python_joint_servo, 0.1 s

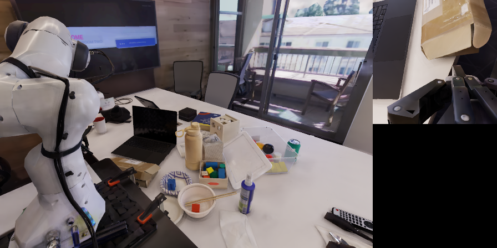R joints 59 61 29 -97 -59 98 11, 457 -171 106, -57 -49 -67, -42 86 -28, 0. Camera -474 22 659, 64 -63 -45, -71 -70 -3
arm.servo_j([1.030, 1.058, 0.501, -1.697, -1.024, 1.703, 0.200])
arm.gripper.move(0.000)

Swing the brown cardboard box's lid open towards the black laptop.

arm.servo_j([1.031, 1.095, 0.482, -1.693, -1.047, 1.734, 0.220])
